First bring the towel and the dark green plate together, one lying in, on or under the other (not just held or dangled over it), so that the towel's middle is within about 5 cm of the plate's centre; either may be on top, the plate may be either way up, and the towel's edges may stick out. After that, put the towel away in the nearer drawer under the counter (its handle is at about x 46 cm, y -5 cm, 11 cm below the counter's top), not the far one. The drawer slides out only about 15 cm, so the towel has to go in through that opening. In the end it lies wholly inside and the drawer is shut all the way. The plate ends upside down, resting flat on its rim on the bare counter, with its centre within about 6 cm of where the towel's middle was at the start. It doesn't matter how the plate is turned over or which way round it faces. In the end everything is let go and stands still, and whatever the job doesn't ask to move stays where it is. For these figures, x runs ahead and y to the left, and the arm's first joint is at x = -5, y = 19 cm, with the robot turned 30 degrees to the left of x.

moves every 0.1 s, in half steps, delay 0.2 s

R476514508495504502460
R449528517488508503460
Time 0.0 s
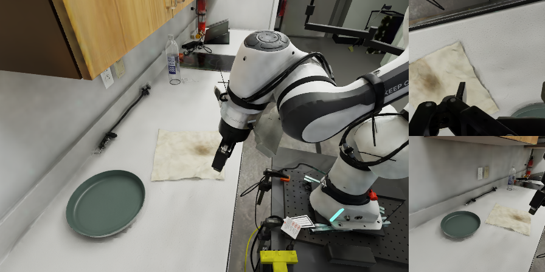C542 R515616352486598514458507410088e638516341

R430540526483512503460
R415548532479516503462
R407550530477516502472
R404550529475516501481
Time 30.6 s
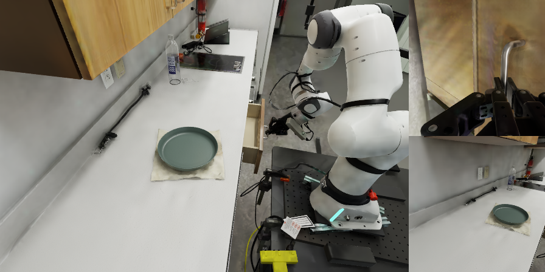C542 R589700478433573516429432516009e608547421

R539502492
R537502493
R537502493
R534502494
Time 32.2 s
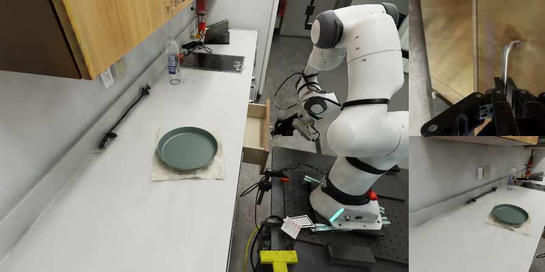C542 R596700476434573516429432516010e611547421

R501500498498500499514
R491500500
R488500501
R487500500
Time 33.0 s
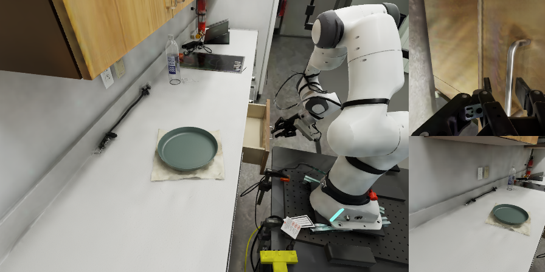C542 R598701476434574515428433516034e612547421

hold
hold
R501498503
R521474499
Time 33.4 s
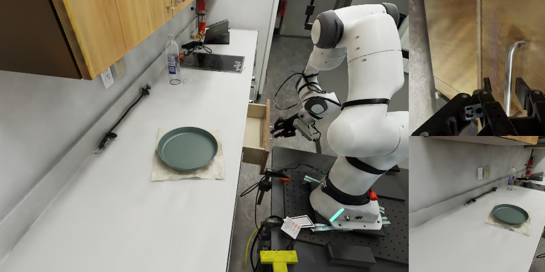C542 R597701476435574515428433517034e611547420

R538452494500498500500
R534416494502486496500
R521386493504476493500
R495360491504466491500
R474346490505458489500
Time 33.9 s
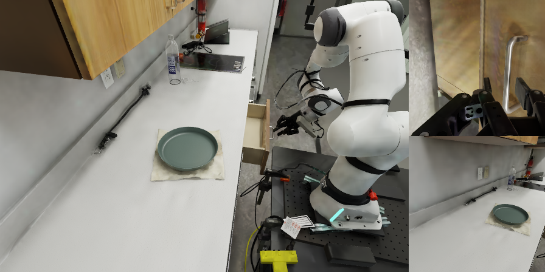C542 R601696476436576512425435514034e612543418

R450352475503454488500
R434362466503454488500
R426392451503458490500
R423418443499464493500
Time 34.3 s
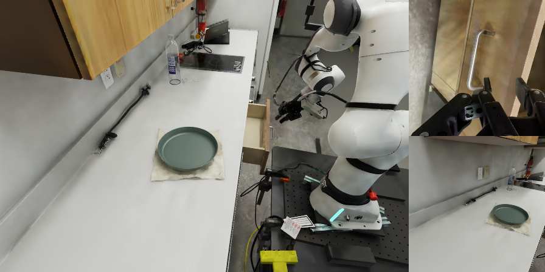C542 R599676478441581501419442495034e610531407

R426438437499468493500
R452464448497478496500
R451468449500480496500
R449470450500478496500
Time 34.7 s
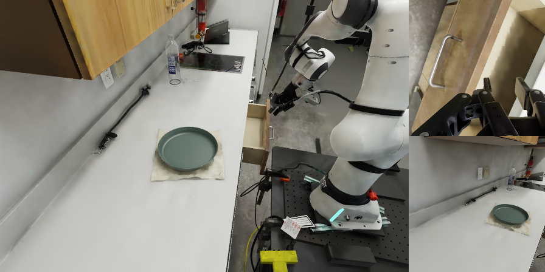C542 R587663473447584492418446479034e607523396

R437466447501476494500
R442468454501480494500
R436468453501480494500
R434470452501480494500
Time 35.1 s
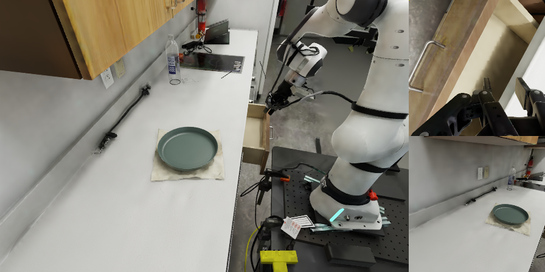C542 R578659468451586486420449469034e606520390

R428470447501478494500
R443478457501484494500
R440480455501484494500
R439484452500484496500
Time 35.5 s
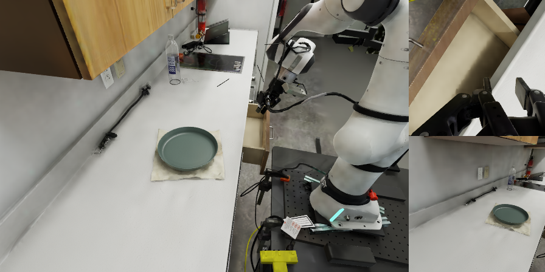C542 R567654463456588482422452460034e604518385

R430484448500482496500
R445490458500486496500
R441494456500488496500
R438496454500490496500
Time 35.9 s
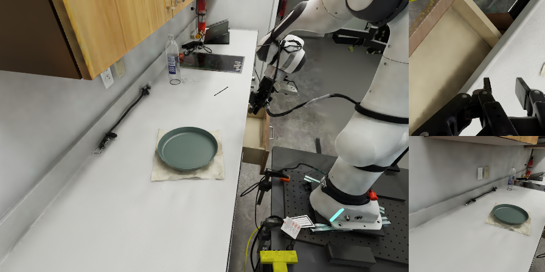C542 R557651457460589479424455453034e603517381

R429498450499488497500
R442500459499490497500
R441502458499490497500
R438504459499492497500
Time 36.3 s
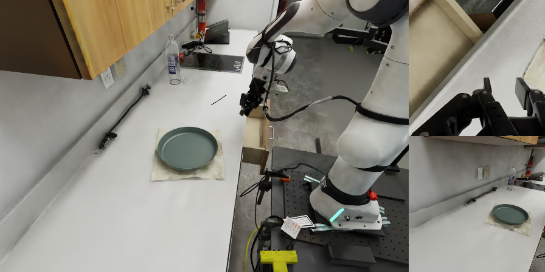C542 R546651452463590478426457448034e601516379

R427504453497492496500
R439506461497492496500
R436506462497492496500
R433508465497492496500
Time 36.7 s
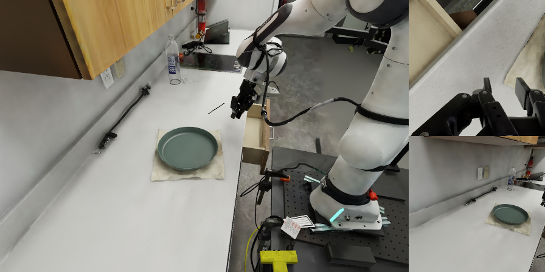C542 R536650446465591477428458445034e599516378

R425510466497492496500
R436512471497492496500
R441516476497492496500
R449518482497492496500
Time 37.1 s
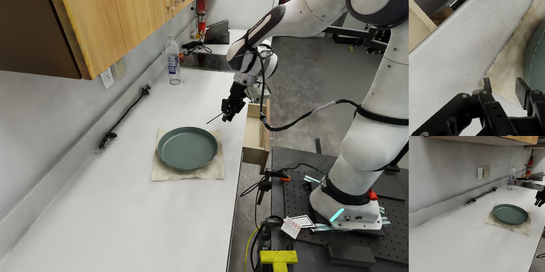C542 R525650440467591476429459442034e596517377

R454518484497494496500
R460518487497494496500
R465518490497496496500
R471518490497496496500
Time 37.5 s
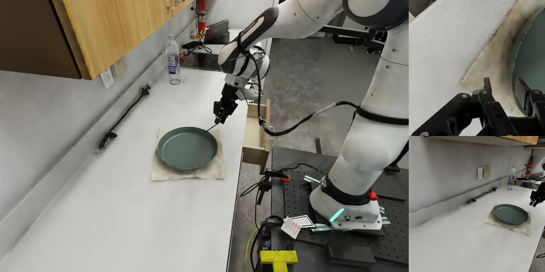C542 R518650437469592476431460440034e594517377

R477516493
R478516494
R478516494
R478516494495496497500
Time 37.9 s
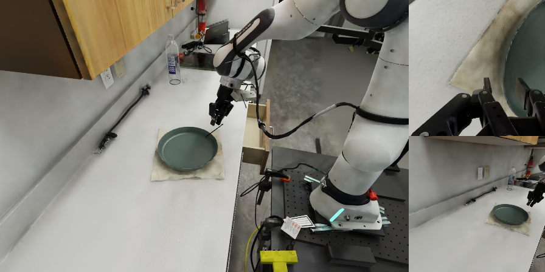C542 R514650435470592476431461439034e592518377

R483516494495496497500
R488516497
R495516497
R496514498
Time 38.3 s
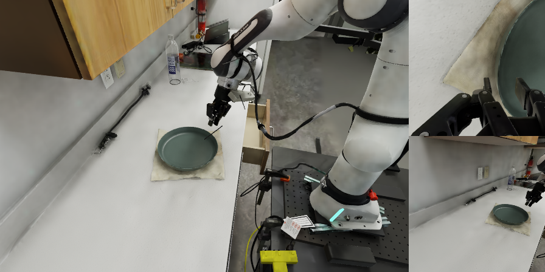C542 R511650434470592476432461438034e591518377

R496514498
R496512498
R499508497
R499504497
